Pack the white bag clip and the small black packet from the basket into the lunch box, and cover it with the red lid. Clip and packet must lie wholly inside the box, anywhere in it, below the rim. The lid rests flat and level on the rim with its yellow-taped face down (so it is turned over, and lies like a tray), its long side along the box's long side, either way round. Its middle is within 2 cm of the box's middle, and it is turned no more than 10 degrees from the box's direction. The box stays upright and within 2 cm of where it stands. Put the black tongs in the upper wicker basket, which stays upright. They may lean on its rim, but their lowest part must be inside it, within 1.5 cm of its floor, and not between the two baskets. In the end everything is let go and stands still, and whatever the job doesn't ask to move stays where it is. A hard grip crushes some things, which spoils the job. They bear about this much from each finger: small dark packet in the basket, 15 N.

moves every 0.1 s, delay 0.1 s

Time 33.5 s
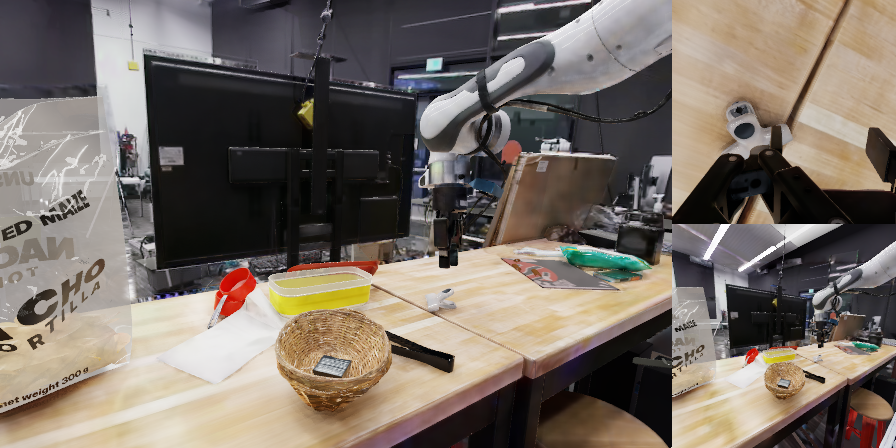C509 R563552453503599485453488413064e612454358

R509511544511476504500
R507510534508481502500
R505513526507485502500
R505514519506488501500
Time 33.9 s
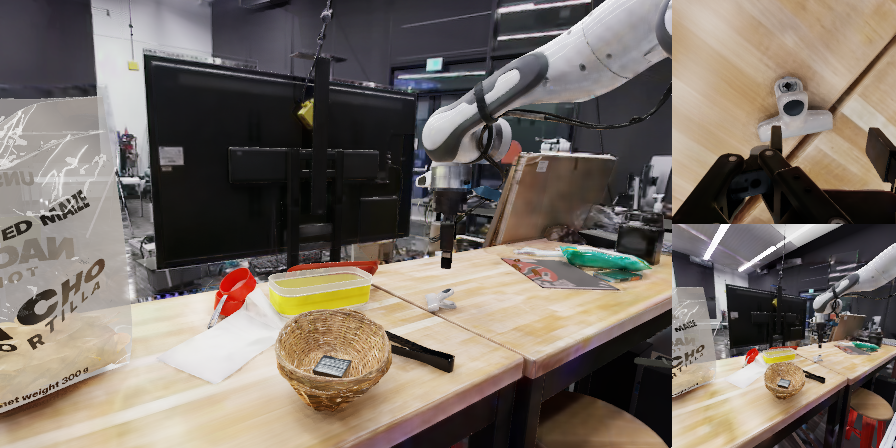C509 R565555462502600493471494404064e611455361

R504515515505490501500
R505515512505491501500
R505511509504493501500
R506510507503494501500
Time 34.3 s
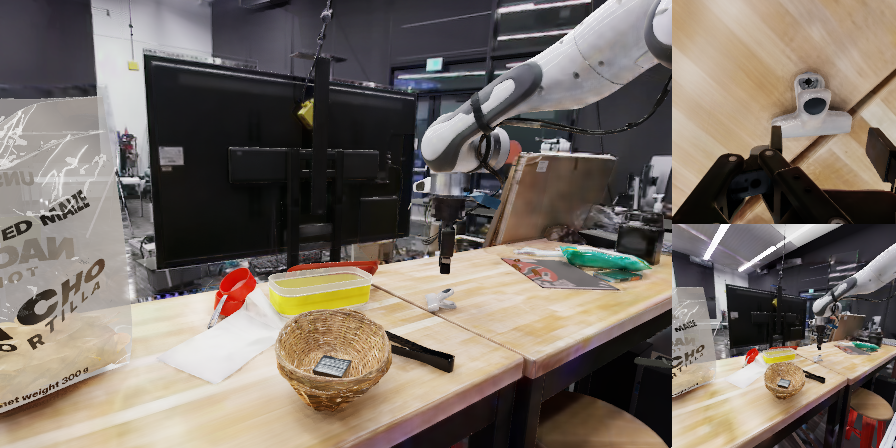C509 R565559465501600497479497402064e610455363

R506509506503495501500
R505510505503496501500
R505511505503496501500
R504509504503497501500
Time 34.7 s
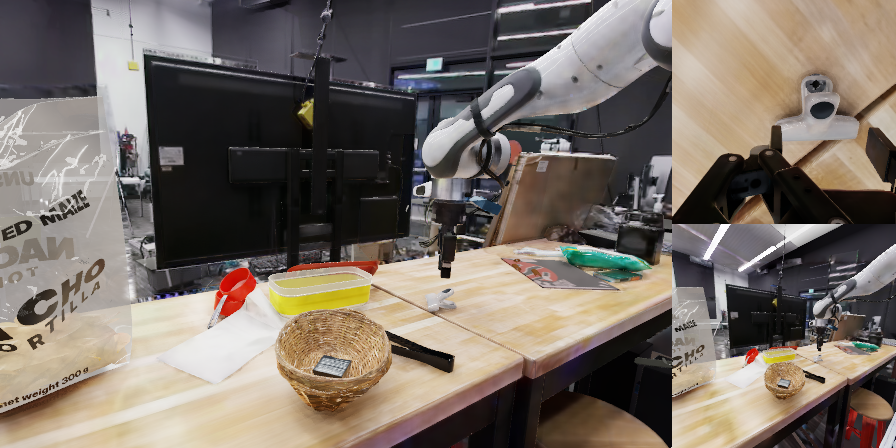C509 R565562466501600498482498402064e609455363

R504506504503497501500
R504503504502498501500
R504502503
R504501503
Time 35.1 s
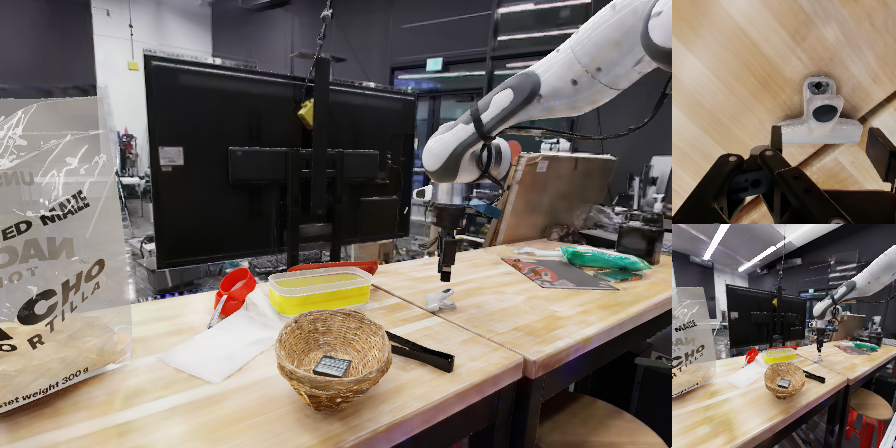C509 R565563466500600498484498401064e609455364

R504501503
R504501503
R503500501
hold
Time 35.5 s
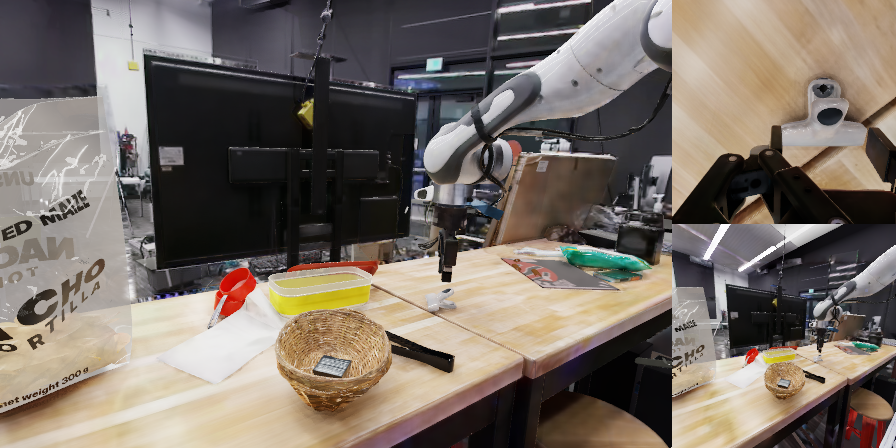C509 R566563467500600500485500401064e610455364

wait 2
R499498499
R499498499
R499498499
R499498499
R499499499
hold
